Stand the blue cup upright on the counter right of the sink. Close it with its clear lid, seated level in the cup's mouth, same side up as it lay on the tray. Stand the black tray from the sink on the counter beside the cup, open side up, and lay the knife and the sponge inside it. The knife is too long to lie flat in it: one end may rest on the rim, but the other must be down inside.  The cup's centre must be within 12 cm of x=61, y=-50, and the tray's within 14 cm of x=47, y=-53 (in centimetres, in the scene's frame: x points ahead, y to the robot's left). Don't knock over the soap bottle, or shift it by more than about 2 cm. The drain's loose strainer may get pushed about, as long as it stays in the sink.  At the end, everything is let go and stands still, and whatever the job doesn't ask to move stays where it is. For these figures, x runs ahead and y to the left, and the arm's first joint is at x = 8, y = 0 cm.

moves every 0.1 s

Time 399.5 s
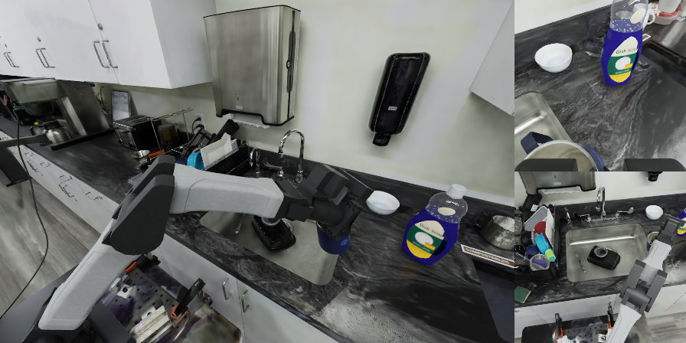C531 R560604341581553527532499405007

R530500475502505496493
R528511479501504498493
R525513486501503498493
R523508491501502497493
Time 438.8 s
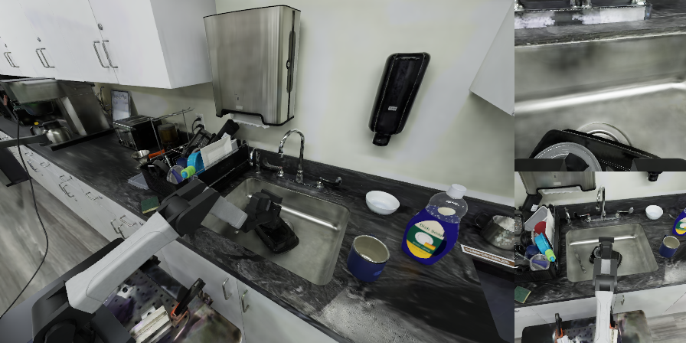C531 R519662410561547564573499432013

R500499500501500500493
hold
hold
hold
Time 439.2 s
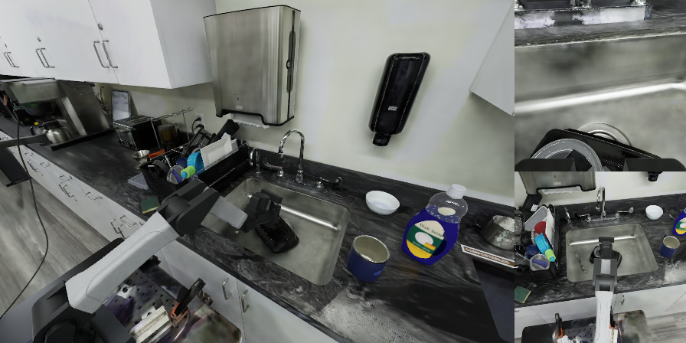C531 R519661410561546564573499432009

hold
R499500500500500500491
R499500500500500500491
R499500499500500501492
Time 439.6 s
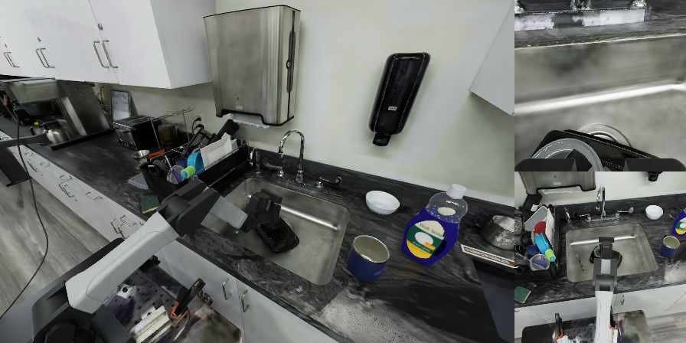C531 R520661410561546564573499432008

R500501499500500501492
R499501499500500501492
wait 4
R501495501500500500492
R502489502501500499492
R504483504502500498492
R505477506503500497492
R507472507503500497492
R508466508504500496492
R509460510505500495492
R510455511506500495492
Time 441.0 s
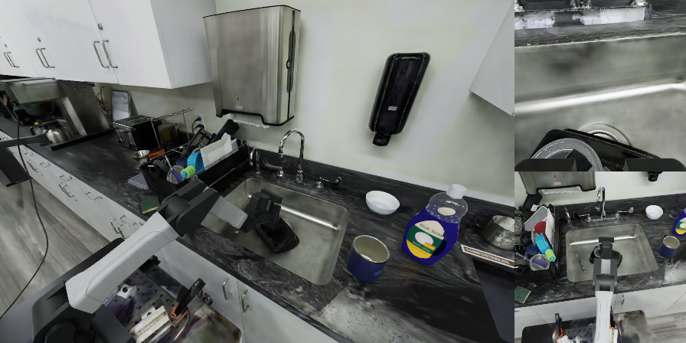C531 R520661410561546564573499432008

R510455511505500495492
R510458511505500495492
R509462509505500495492
R508465509504500496492
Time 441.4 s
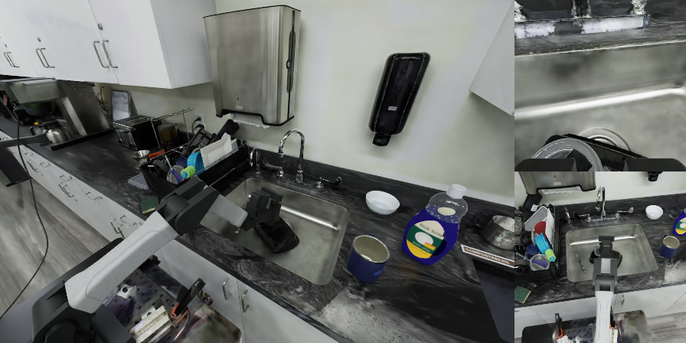C531 R520659411561545565573499432008

R508466508504500496492
R508465509504500496492
R508467508504500496492
R506476506503500497492
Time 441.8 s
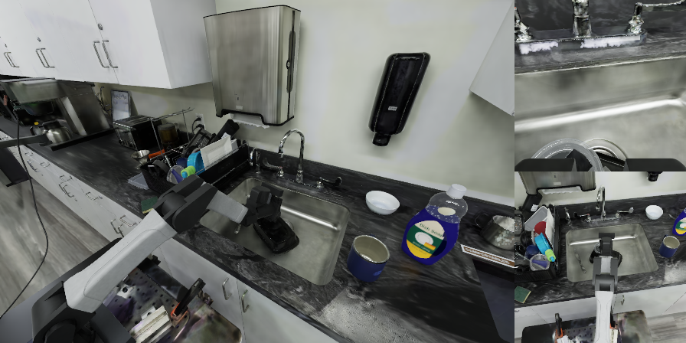C531 R522651413562542566573499432008

R503489503
hold
R499506499
R499506499
R499506499
R499506499
R499506499
R499506499
R499505500
R499505499
R499505499
R499505500
R499505500
R499505500
R499505500
R500505499
R500504499
R499482495
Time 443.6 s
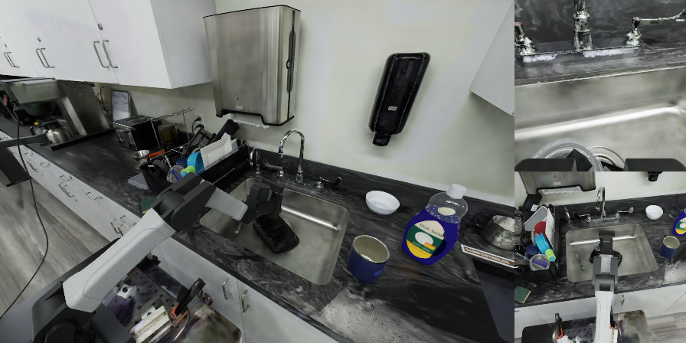C531 R522649413563541566573499432008

R499460490499501502492
R499437486499502502492
R504410487
R509413495505502495492
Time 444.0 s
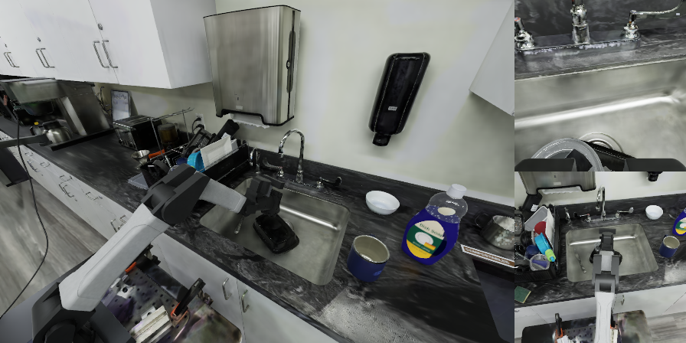C531 R521640409561548563572499431008

R510413490505503495492
R506425480502503499492
R508433467501505500492
R515430458502507499492
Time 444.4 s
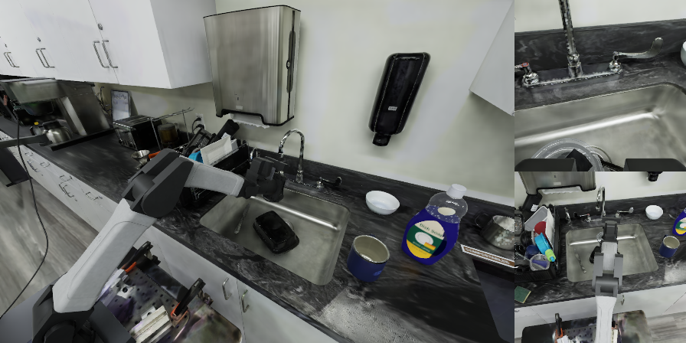C531 R523621404563548561570499429008

R519438454502509498492
R519449456503509498492
R515461457502508498492
R505476470501505500492
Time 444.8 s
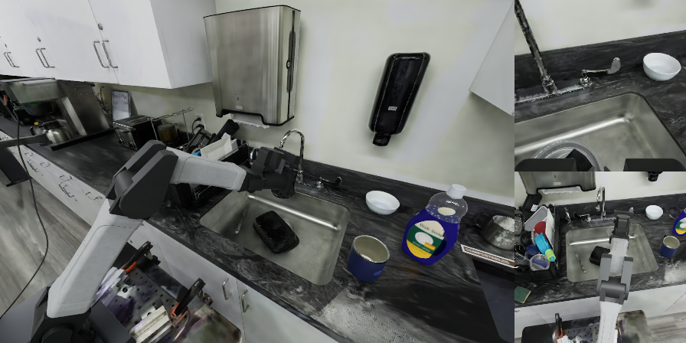C531 R531608392569546556563499423008

R506481469501505500492
R509480465501506499492
R512477459502507499492
R510474467502506498492
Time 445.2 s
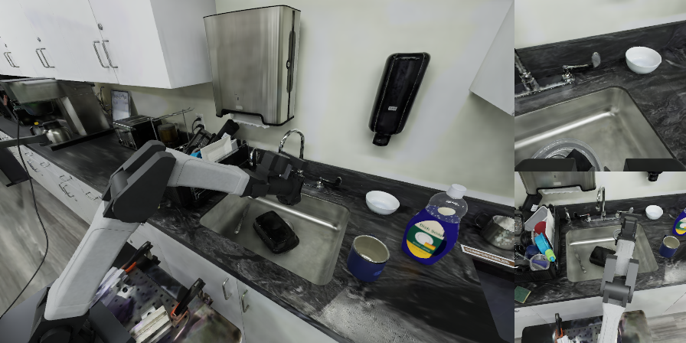C531 R536609382572547551558499419008

R511472466502506497492
R510474464502507497492
R511475460502508498492
R507478469502506498492
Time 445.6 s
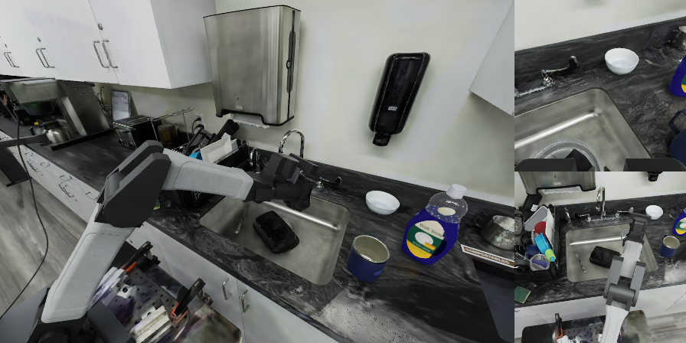C531 R541606372575546546553499415008

R510477466502506497492
R510477464502507497492
R513476459502507497492
R509476468502506497492
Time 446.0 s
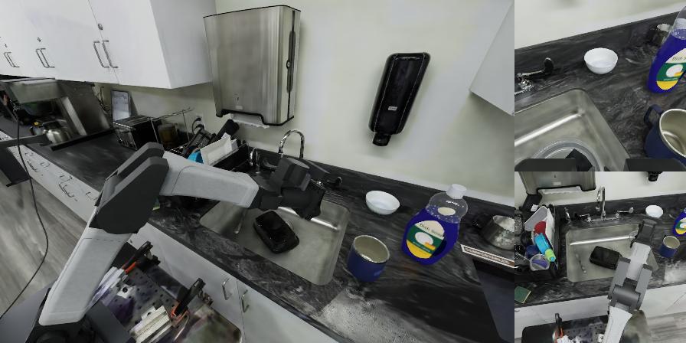C531 R546606362579546541546499411008

R509474467502506497492
R510473466502506497492
R512471462502507497492
R509472471502506496492
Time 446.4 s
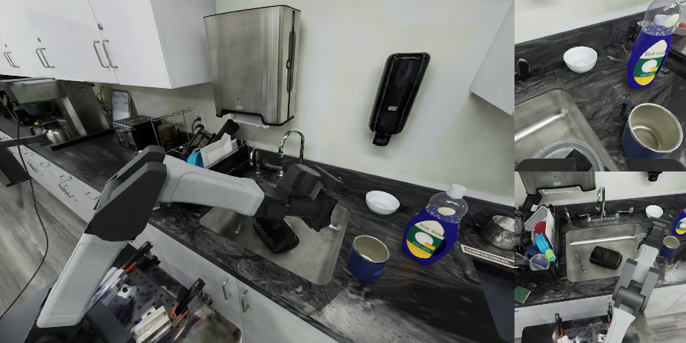C531 R551606351581547535540499408008

R512469468503506495492
R515467467503506494492
R518467465503507494492
R522470463503508494492
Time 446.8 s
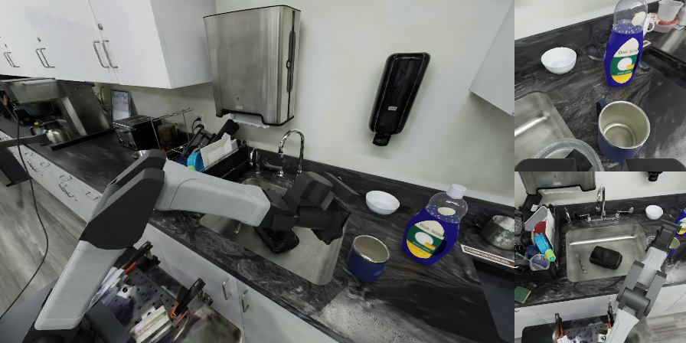C531 R555605340584547529533499406008

R523474466503507494492
R520482473502506495492
R514491482501504498492
R511501488
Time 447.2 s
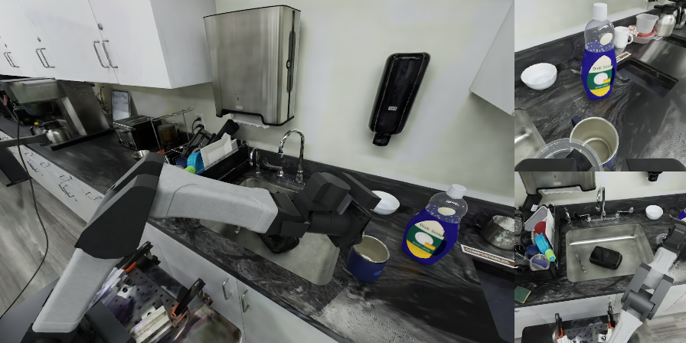C531 R562599331588542524527499404008

R510507490500502500492
R509510489
R509508489501502500492
R509504490
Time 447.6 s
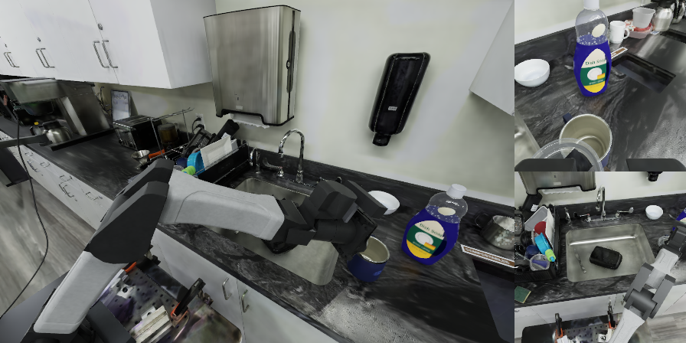C531 R564604329587544522525499403008

R509500492501502498492
R508498493
R508498494
R507499494
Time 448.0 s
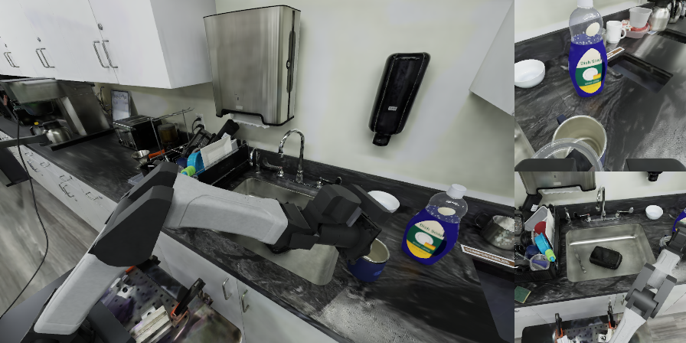C531 R566604327588543521524499403008

R506499494
R504498496
R504496498
R503495499
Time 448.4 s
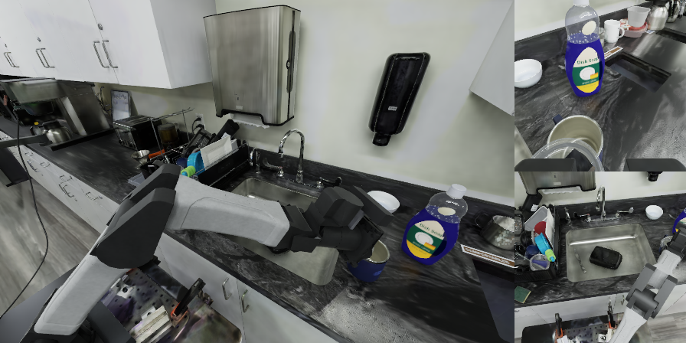C531 R566605326588543520523499403008

R503495499
R502497499
R502498499
hold
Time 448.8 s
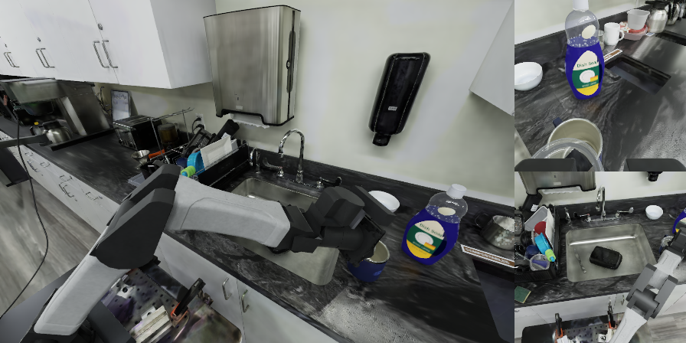C531 R567604326588542521523500403008

hold
hold
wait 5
R510502504503501501492
R519504507505501501492
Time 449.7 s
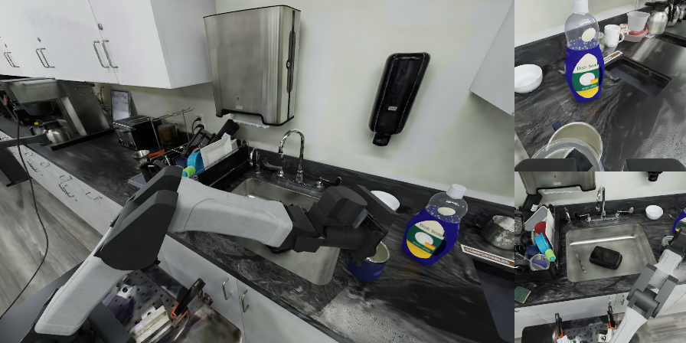C531 R569604327589541521523500403008

R517506506505501501492
R514508506505501502492
R513508505505501503492
R514505505505500502492
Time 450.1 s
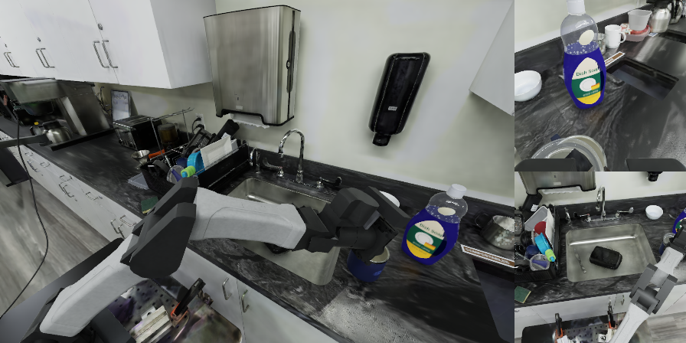C531 R575606329588541523523505403008

R511503504505500502492
R507502503504500501492
R505503502503500501492
R504506503502500502492
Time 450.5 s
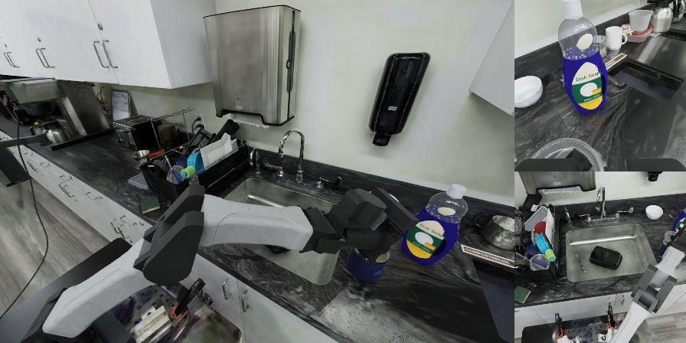C531 R579606330588540524523509403008

R505507503502500503492
R505509502502501503492
R505509502502501502492
R502507501
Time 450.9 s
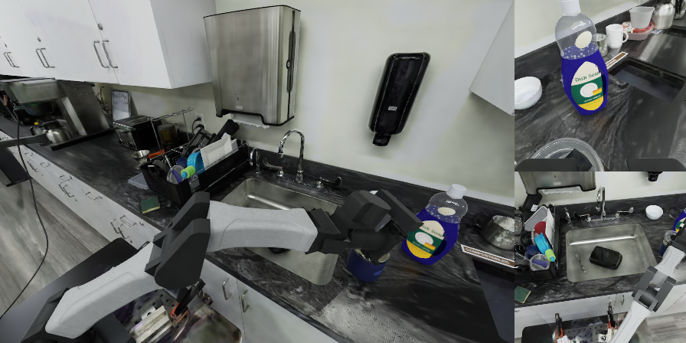C531 R581608331588541524522511403008

R500505500
R499502500
R499502500
R499502500
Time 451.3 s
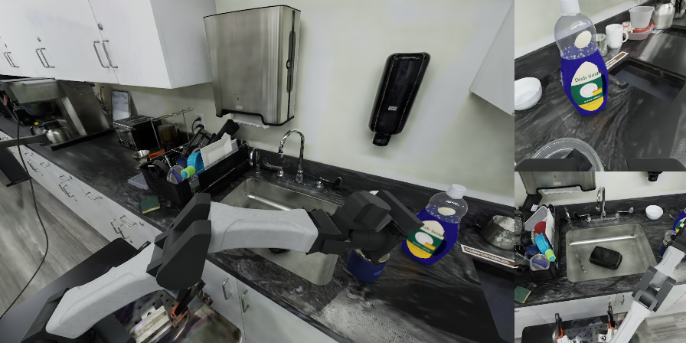C531 R581608331588541524522511403008

R498504500
R499503500
R499502500
hold
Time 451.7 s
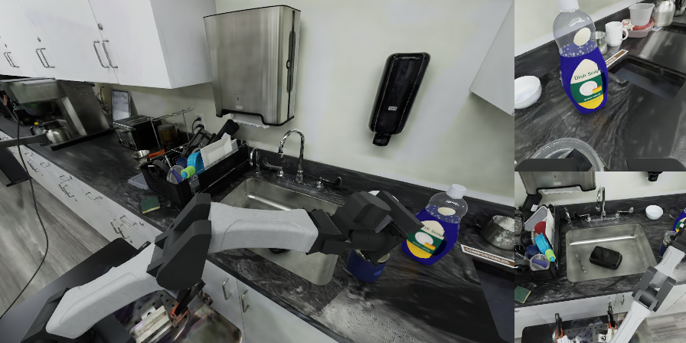C531 R581609331588542524522512403008

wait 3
R500503499
R499506500500500501492
R499509499
R499512499500499502492
R498514500
R498515500500499502492
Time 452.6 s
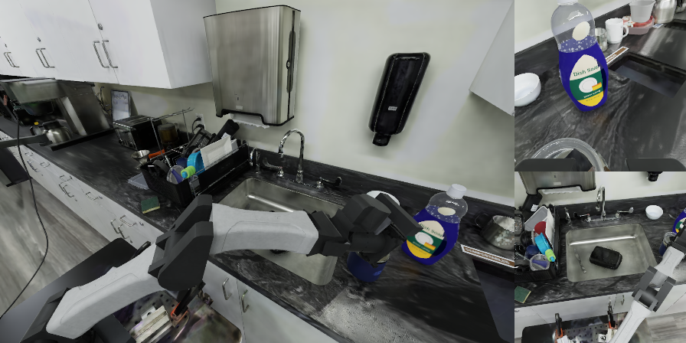C531 R580611331587543525522512403008

R498514499500500502492
R498515499499500503492
R497517499499500503492
R498517499
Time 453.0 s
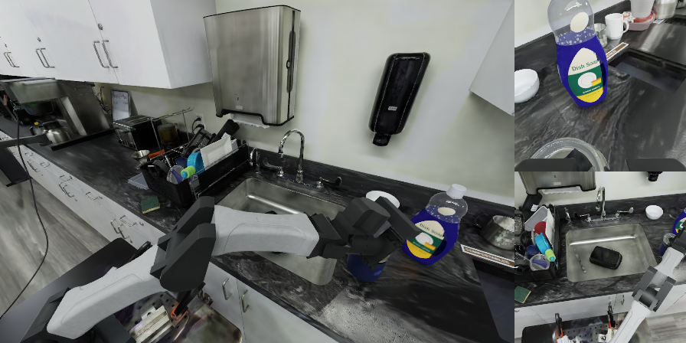C531 R580613331586544525521512403008

R498515499499499502492
R497516499
R497519499499499503492
R496522499499499504492
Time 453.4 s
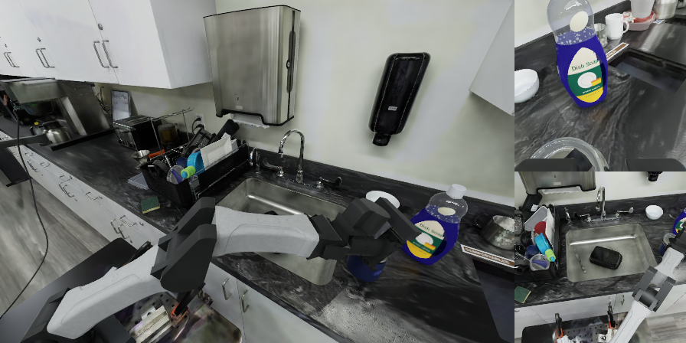C531 R580614331586544525522512403008

R496524499499499504492
R500500500500500500492
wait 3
R501502497
R501503494
R501503494
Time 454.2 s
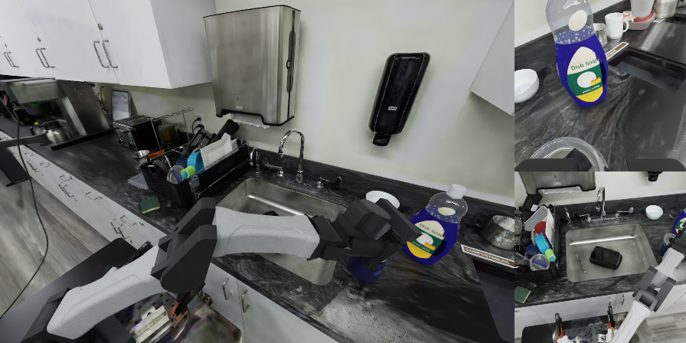C531 R581614330586544525521513403008

R501503493497500500492
R501504493494499499492
R501505495490498498492
R501506496487498497492
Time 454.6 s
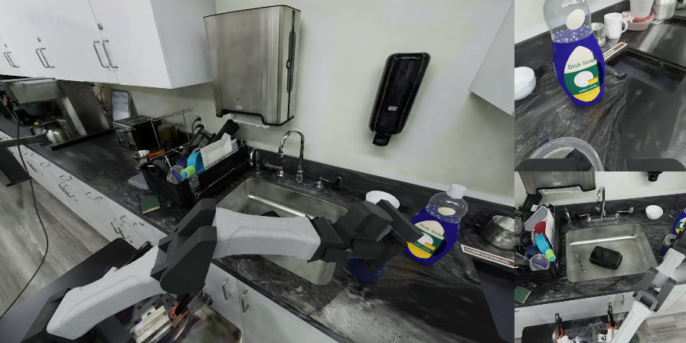C531 R581614329586544524522509403008

R500507497488499497492
R500507497489500497492
R499508497491500498492
R498510498493500500492
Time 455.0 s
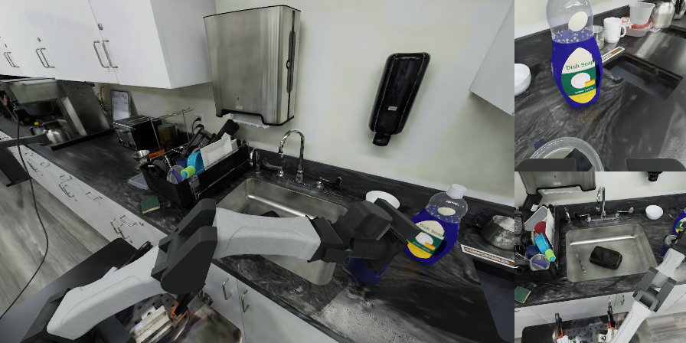C531 R582614327588543522524502403008

R497511500494500501492
R497511500495501501492
R497510500496501501492
R497510500496501501492
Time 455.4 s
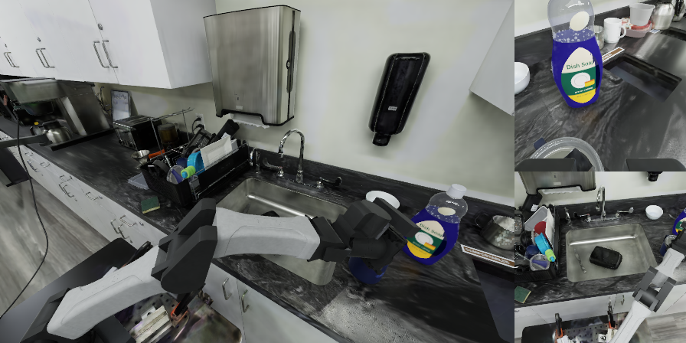C531 R582614327588543521524500403008

R497511500497501501492
R497510500
R497509500
R498505500
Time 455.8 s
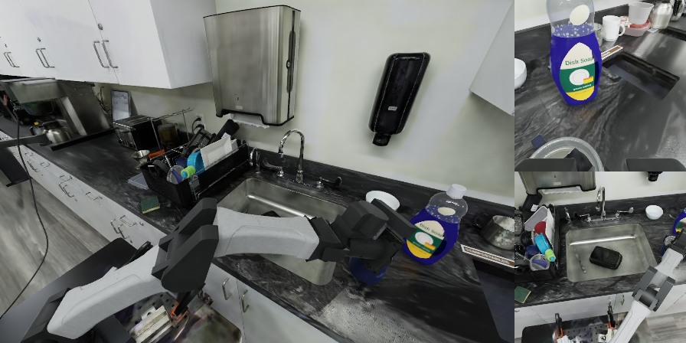C531 R582615327588543520523498403008

R498504500
R497504501
R497503500
R497503500
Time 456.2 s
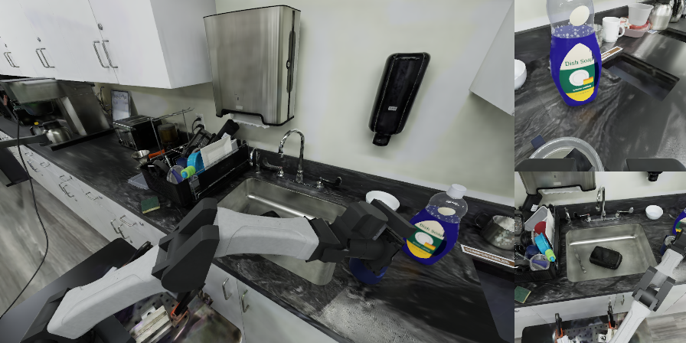C531 R582615327588542520523498403008

R497503500
R497503500499499502516
R497503500499499502516
R497503500500499502515
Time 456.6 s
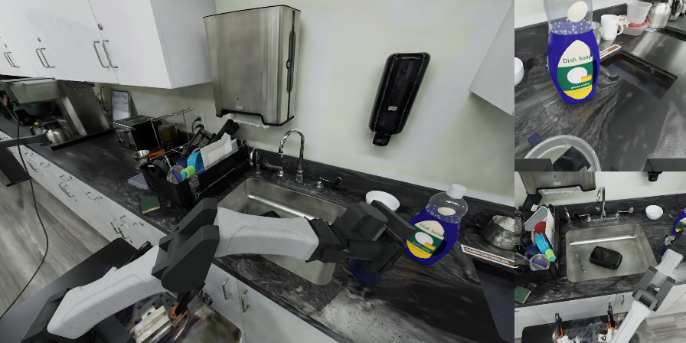C531 R582616327588543518522496403025

R499500502
R499500502
R499500502
R500480502501499498500
R500461502502499495500
R501443502503499491500
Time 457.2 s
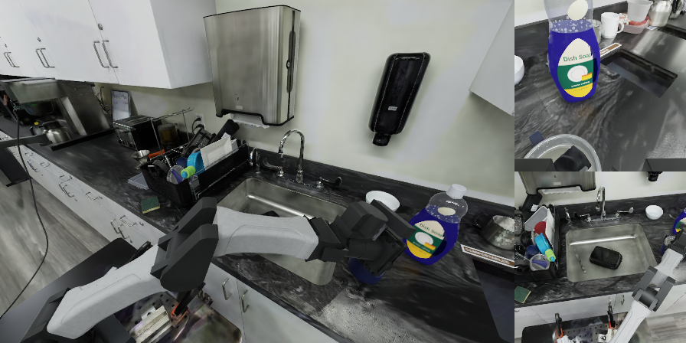C531 R581616326588545518522496403024

R503426502504499488500
R505427503504499487505
R498418509504497487505
R497426509503497488500
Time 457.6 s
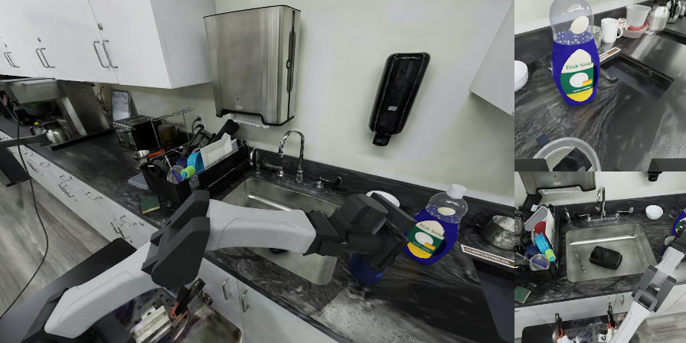C531 R579609326588543519522497403029

R490424514503495489500
R480438520502493493510
R471451525501490497510
R467459528501489498505
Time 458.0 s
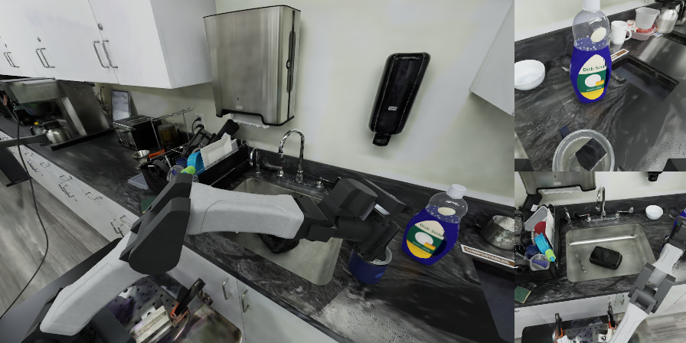C531 R571604331585547524528496404041

R478460522501491496500
R478462521501492497510
R476462520501492498510
R470463523501491499505
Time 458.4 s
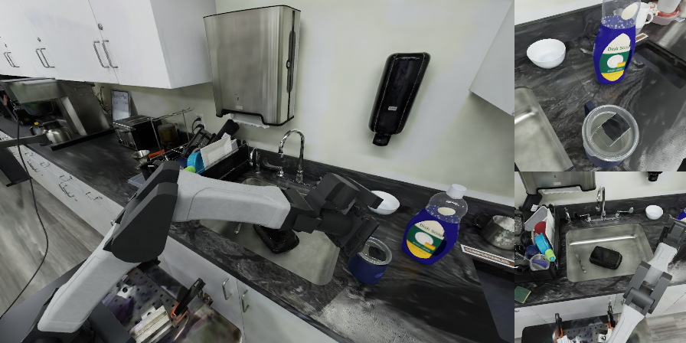C531 R560607337578555529536497407052

R481458520502492495500
R481458522503491495510
R477462523502491497510
R471466525502490499505
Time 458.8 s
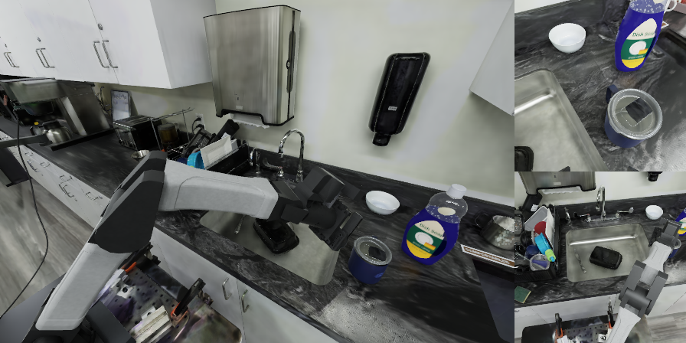C531 R550608342571562533544498410062

R481463522503492496500
R483465525503492495507
R481468526503491496507
R476472529502490497500
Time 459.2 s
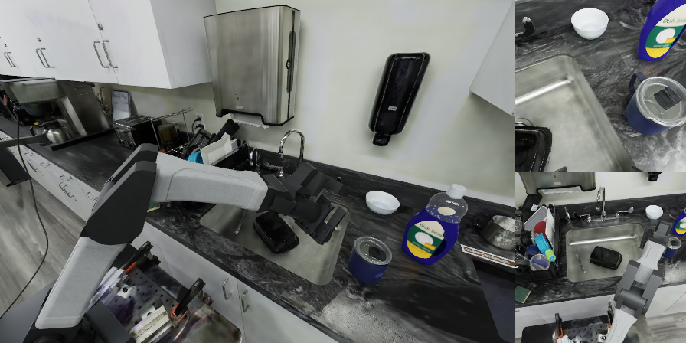C531 R541610349564567538551499414069

R484469525503492496500
R486470528504491495500
R486471530504491494500
R483475534504490495500
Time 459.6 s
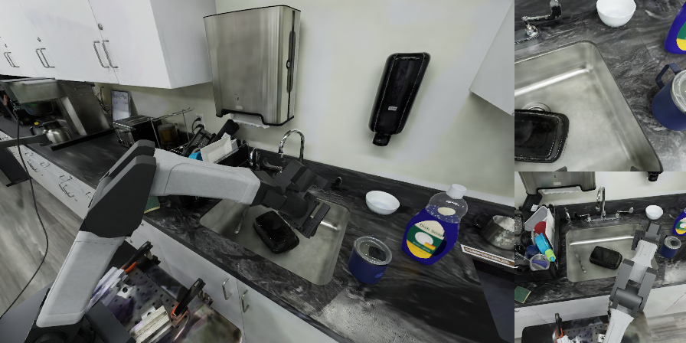C531 R533613356557570542559500419069

R489472529505492494500
R491473532505492494505
R492477533505491494505
R490482538505490494500
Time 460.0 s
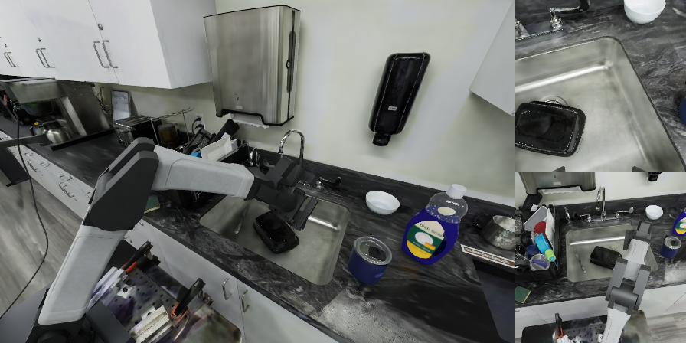C531 R526614365552571547566501425074

R494482532505492494500
R494488534505491495500
R494496535504491495500
R492502540504490496500
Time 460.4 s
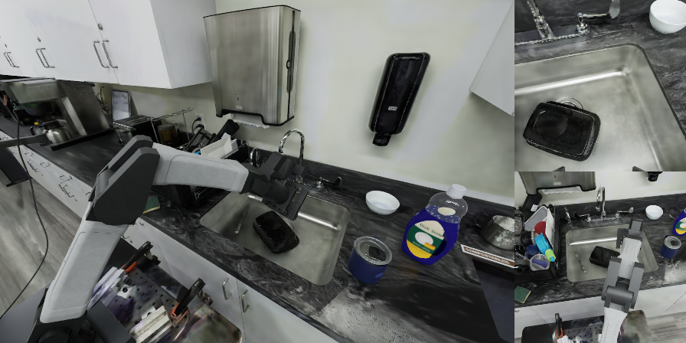C531 R522614374549570552572501431074

R494503533504492497500
R494507534504492498500
R497505535504492496500
R495508539504492496500
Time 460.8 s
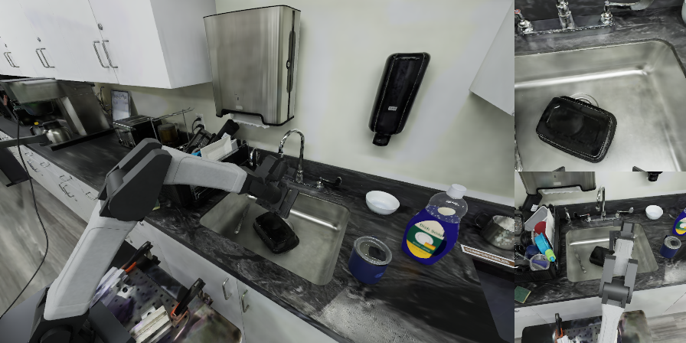C531 R516622382543571555578502437074

R498501534504493496500
R500502534505494495500
R504502534507495494500
R503507536507496494500
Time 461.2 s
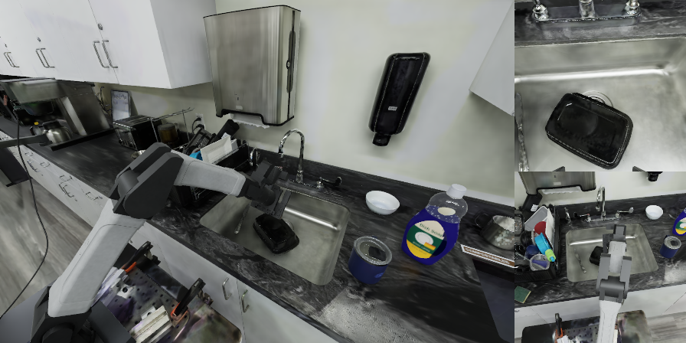C531 R512630389539571558582502442074

R503504529505497496500
R502509526505498496500
R505512525506500495500
R506515523506501495500
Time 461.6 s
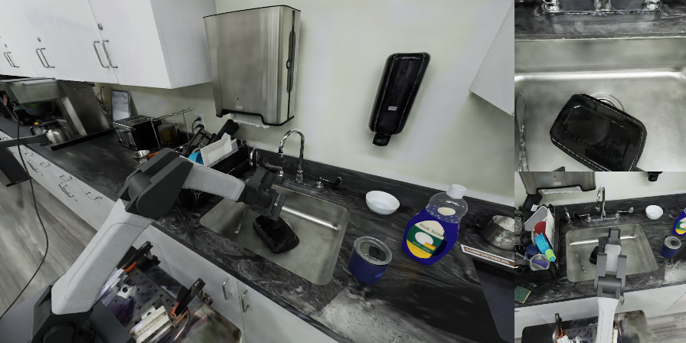C531 R509638395538570561584501446074

R503514517504501498500
R504516514503502499500
R508512513504502498500
R511508514505503497500
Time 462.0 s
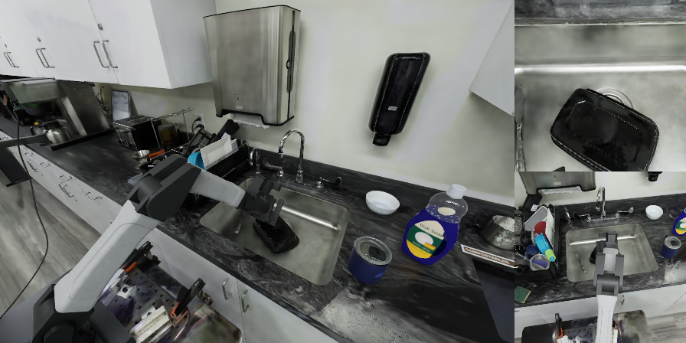C531 R507647397536571560585502447074

R512504514505503497500
R513499515505503496500
R514493516505502496500
R515490516506502495500
